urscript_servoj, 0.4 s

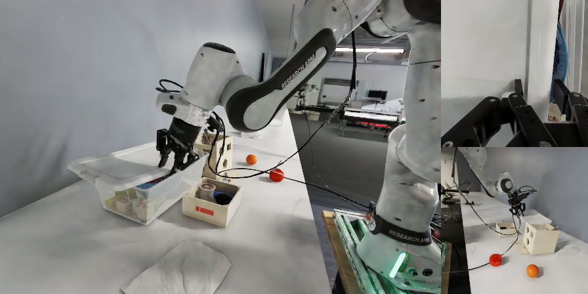R joints -8 7 18 -127 -28 155 -43, 626 106 118, 40 -9 -91, -89 20 -41, 39. Camera 347 609 362, 24 -93 -29, -96 -27 8
servoj([-0.1332, 0.1290, 0.3213, -2.2141, -0.4811, 2.7047, -0.7569])
rq_move(141)

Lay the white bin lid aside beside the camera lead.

servoj([-0.1248, 0.1214, 0.3187, -2.2163, -0.4780, 2.6958, -0.7526])
rq_move(142)
